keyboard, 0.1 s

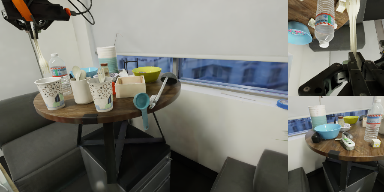R -379 -27 548, -48 67 57, -76 1 -65, 9. Camera 246, -2 37 93, 100 5 0

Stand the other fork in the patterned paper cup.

> f17 x9
